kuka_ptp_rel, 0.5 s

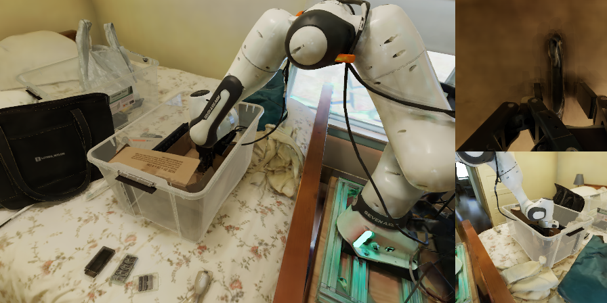R joints 0 44 -6 -111 6 148 -13, 580 -61 33, -9 -1 -100, -7 100 0, 42. Camera 211 571 716, 32 -72 -62, -89 -45 5

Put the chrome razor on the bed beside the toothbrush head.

PTP_REL {A1 0.04, A2 0.00, A3 0.00, A4 -0.08, A5 -0.30, A6 0.22, A7 0.42}
GRIP(0.0)
